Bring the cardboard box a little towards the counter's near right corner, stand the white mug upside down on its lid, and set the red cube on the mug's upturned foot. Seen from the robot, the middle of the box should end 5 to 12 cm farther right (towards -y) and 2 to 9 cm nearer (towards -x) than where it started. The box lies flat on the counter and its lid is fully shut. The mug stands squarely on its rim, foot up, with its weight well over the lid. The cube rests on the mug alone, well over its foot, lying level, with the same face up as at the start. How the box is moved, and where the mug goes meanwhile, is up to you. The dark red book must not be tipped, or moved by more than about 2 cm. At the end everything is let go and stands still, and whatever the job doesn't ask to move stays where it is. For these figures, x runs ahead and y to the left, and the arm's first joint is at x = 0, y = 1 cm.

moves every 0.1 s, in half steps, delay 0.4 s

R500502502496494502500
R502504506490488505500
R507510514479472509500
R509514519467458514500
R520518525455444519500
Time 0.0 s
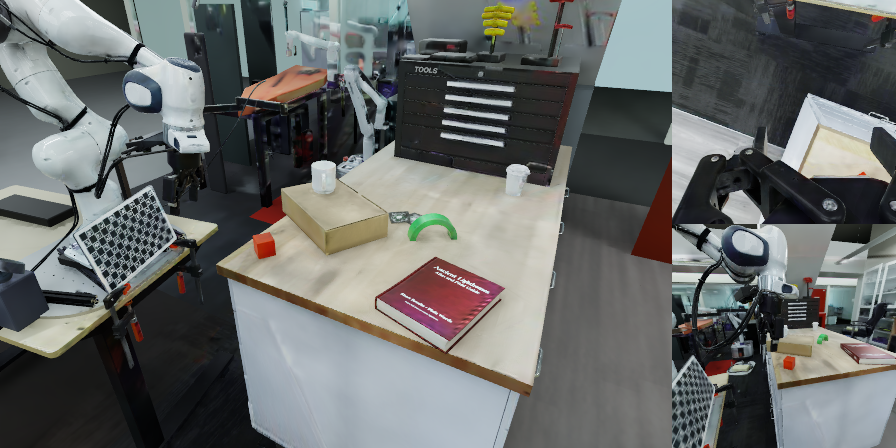C529 R403618478482598495516508598088e311509523

R530520526447436522500
R546516525443432522500
R560514524443430522500
R572508525443430522500
R582504529443430524500
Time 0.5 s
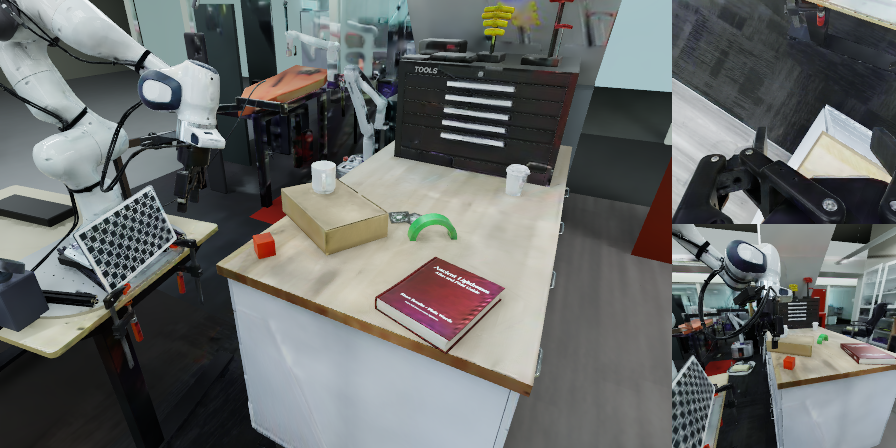C529 R406619482477591467484530594088e315508524

R589496542445430524500
R590490552445432524500
R587482574443434524500
R584476591443434524500
R582474617443432524500
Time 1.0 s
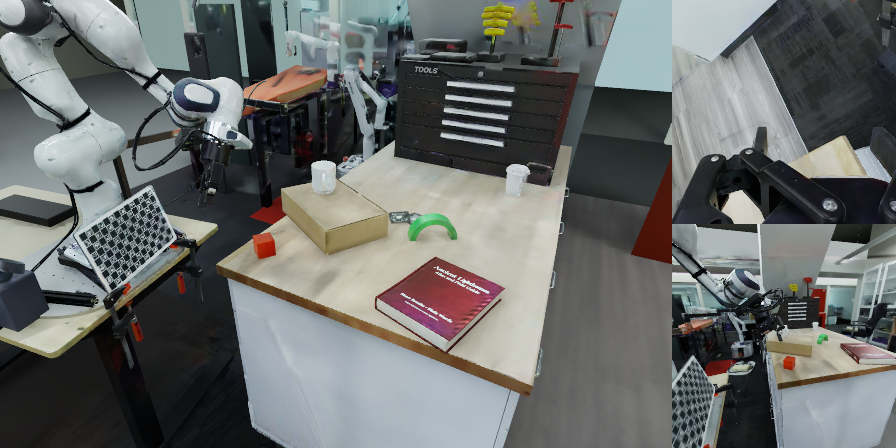C529 R416621486488571431444553564088e324507526

R579474633443432524500
R576478647443434524500
R576484653445436524500
R583494659447438524500
R591504662449440523500
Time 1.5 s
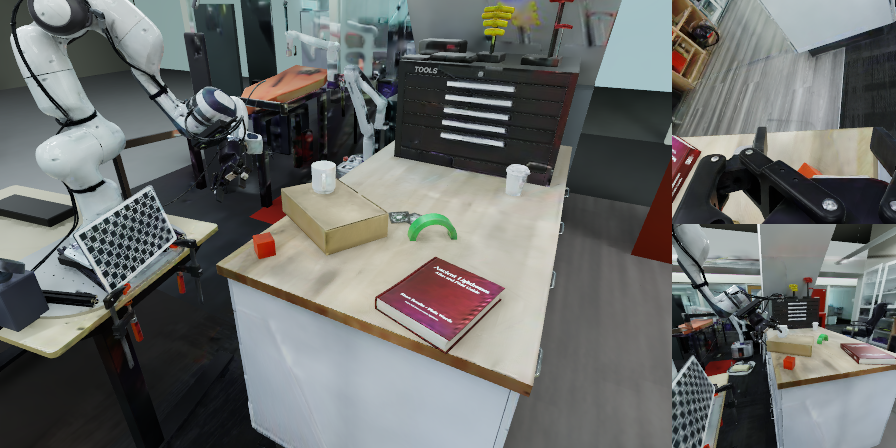C529 R431616505520539410416554505088e340508527

R601516660449442523500
R609526655449444523500
R618538648451446523500
R624546640451448523500
R622548622455454521500
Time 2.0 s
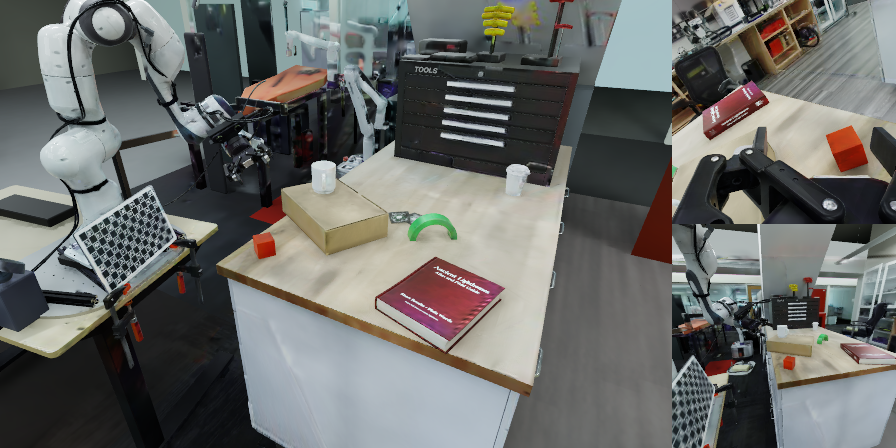C529 R444613532552516416418538457088e357513530

R615548606459458517500
R592536580467470512500
R568524562474478508500
R543512539484488505500
R526502526490494503500
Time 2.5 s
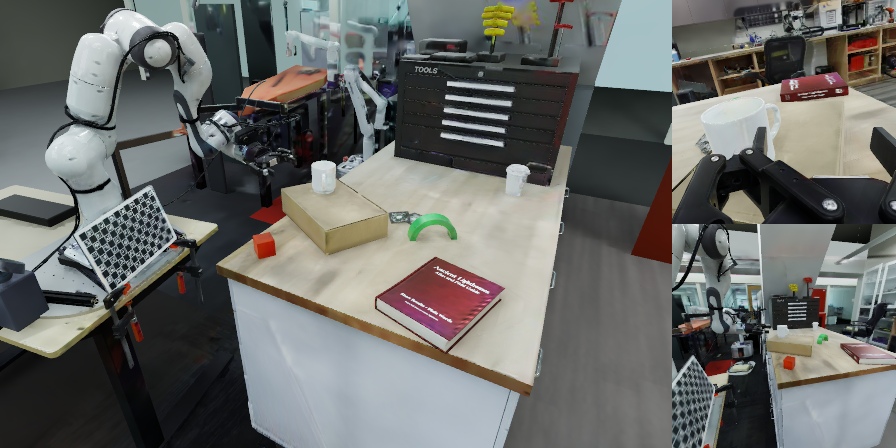C529 R465621557578503437437510423088e376524535

R515496517494496500500
R511492511
R511494509
R511494507
R508494505
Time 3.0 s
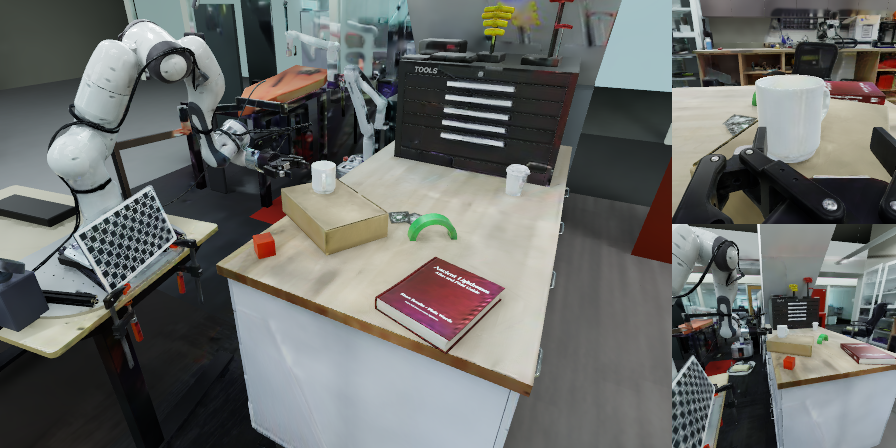C529 R473625564583501444444500417088e382530537

R506498504
R502500504
hold
hold
hold
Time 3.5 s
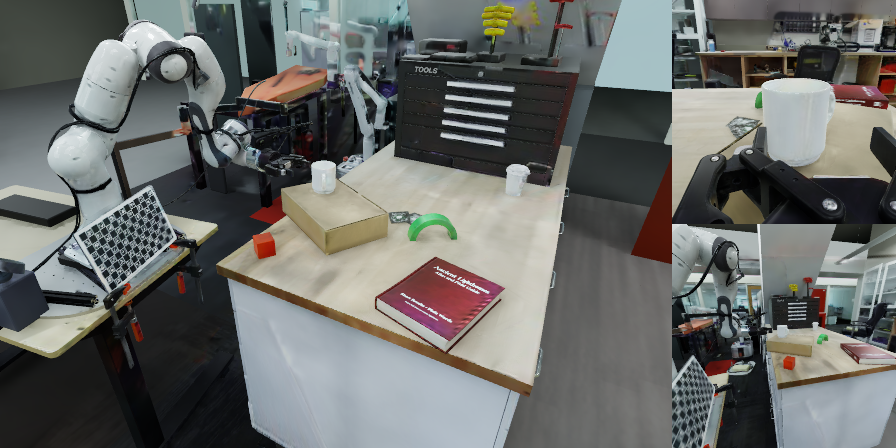C529 R474623565583500445445499417088e383530538

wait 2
R510508501
R518514505
R538518497
R553522488
R559520478
R558516472
R554510470
